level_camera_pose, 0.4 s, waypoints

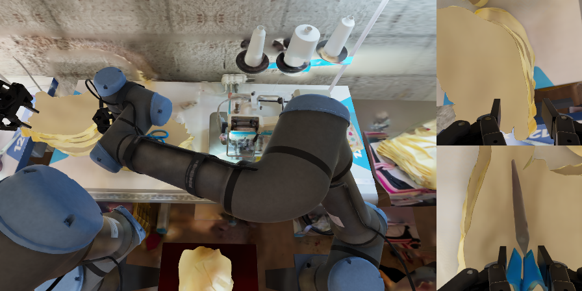R -255 793 426, 1 100 0, -22 0 97, 34. L -557 654 422, 5 98 17, -25 18 -95, 45. Camera 866, 1 89 45, 100 -1 0
R436698356501600500478500597034 L361663356505598517475518405045

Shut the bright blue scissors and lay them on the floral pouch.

R454668349500600500446500584000 L361663356505598517475518405046
